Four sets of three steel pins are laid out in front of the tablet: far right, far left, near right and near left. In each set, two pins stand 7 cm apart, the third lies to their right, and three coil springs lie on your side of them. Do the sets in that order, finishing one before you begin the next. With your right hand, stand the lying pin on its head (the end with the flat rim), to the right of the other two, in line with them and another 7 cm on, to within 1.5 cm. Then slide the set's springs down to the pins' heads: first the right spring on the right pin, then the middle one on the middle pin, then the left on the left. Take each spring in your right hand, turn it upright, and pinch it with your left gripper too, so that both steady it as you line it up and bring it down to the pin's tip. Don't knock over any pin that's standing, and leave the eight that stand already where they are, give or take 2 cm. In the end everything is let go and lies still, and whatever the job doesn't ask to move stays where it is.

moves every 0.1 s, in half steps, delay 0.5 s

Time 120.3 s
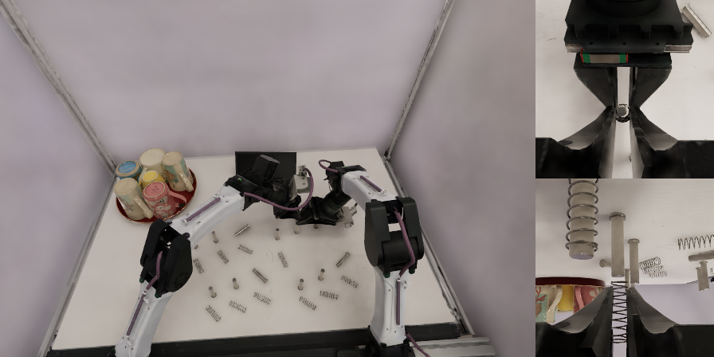C548 R518698379451587496504498400014 L518687380583556503505497400015

R496496500 L496496498
R496496500 L496494498
R496496500 L496494498
R496496500 L496496498
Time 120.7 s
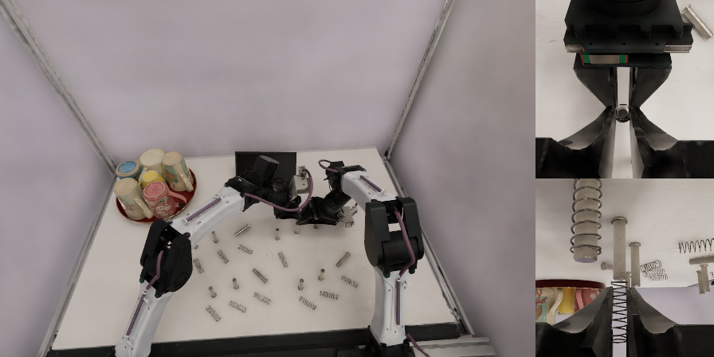C548 R518699379452588496504498400014 L518687380583556503505498400015

R497496501 L496496498
R497496501 L496496498
L498496499
hold
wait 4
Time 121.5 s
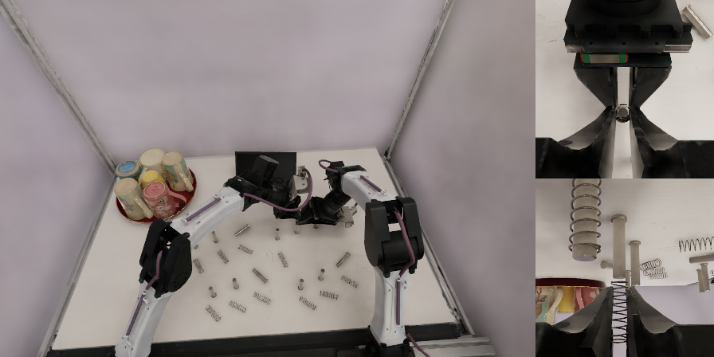C548 R518699379452587496504498400014 L518687380583556503505498400015

hold
hold
L500502500
R501502503 L497502501
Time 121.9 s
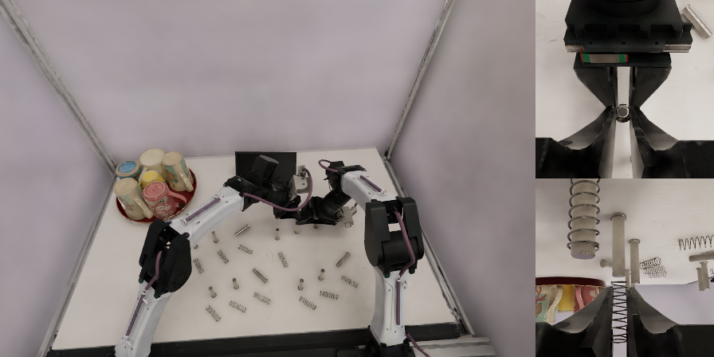C548 R518698379451587496504498400014 L518686380583556503505498400015

R499504502 L499504502
R499506502 L497506501
R499510502 L500508500
R501512503 L500510500
R501514503 L500512500
R503516504 L500514500
R502516501 L500514500
R503518499 L502512501501502498500
R503516499 L503512499
R503516499 L501512498
R504516497 L501512498
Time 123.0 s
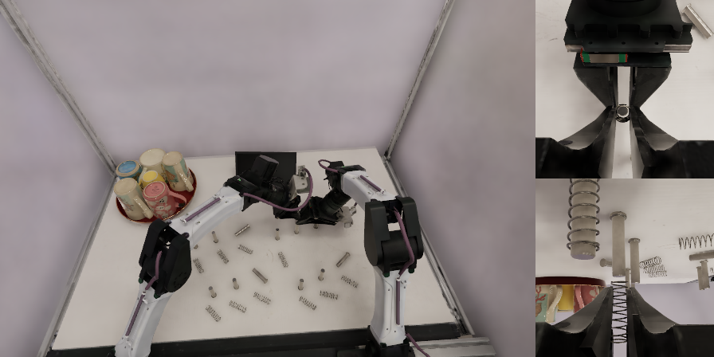C548 R518698379451587496504498400014 L517686380583556503506498400015

R504516497 L501510498
R504512497 L501506498
R504508497
R503504499
R503504499
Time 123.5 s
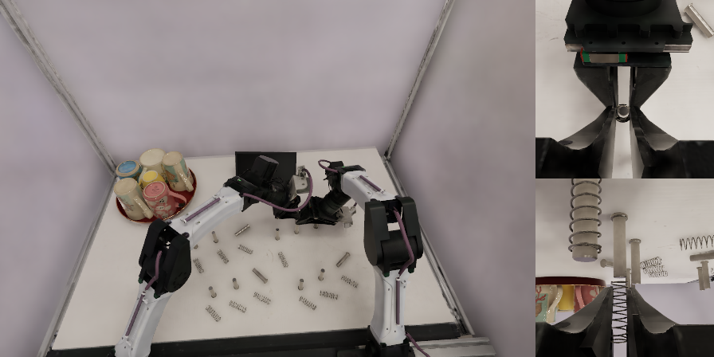C548 R517699379450587496504498400014 L517687381583556504506498400015

R503502499
R503502499 L503498499
R503502499
R503502499
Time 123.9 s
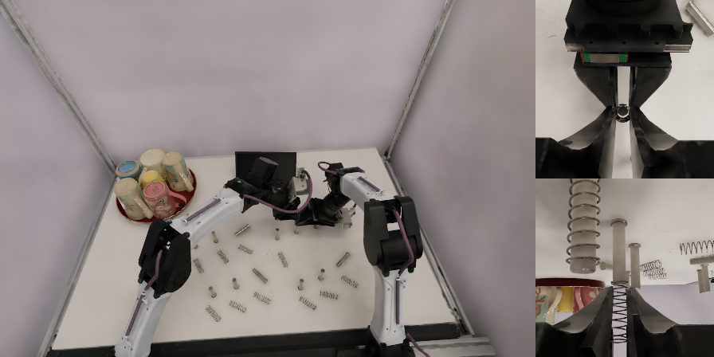C548 R517700379450587496505498400014 L517688380583556504506498400015

R504502500 L503498499
R503502499 L503498499
R503502499 L502498501
L502498501
L503496499
L503498499
L502498501
L503496499
L502496501
L504496502
L503498499
L504498502
L504498502
R501504498 L502502501
R500510500498500499490 L500508500499500502500
R500510500 L500508500499500502507
R500508500 L499508502499498502507
R500508500 L499508502499498502505
L497510505
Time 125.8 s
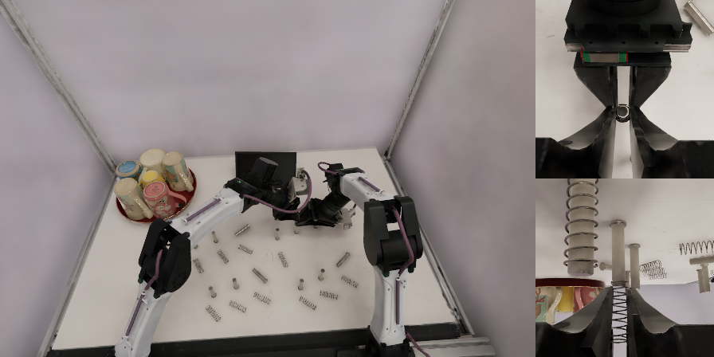C548 R517700379450587496504498400014 L517688380583556503505497400015

R495498502 L496512507500494504500
R495498502 L496512507500494504500
R495498502 L496512507500494504500
R495498502 L496512507500494504500
